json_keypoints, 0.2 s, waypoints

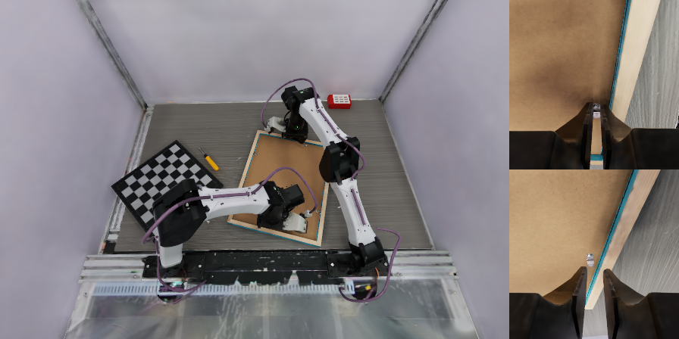R 486 -158 49, 9 2 -100, 99 -5 8, 17. L 138 1 25, -2 -9 -100, -98 21 0, 7. Camera -116 16 856, 50 2 -87, 0 -100 -2
{"right": {"points": [475.4, -160.4, 168.5, 467.2, -156.6, 47.5, 504.0, -158.6, 50.6]}, "left": {"points": [140.7, 12.1, 144.5, 124.5, 3.6, 25.1, 151.1, -2.0, 25.0]}}

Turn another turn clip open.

{"right": {"points": [474.4, -165.0, 176.1, 467.7, -159.0, 55.1, 503.6, -162.2, 58.3]}, "left": {"points": [142.4, 16.1, 139.3, 128.3, 15.5, 19.7, 147.4, 9.7, 19.2]}}
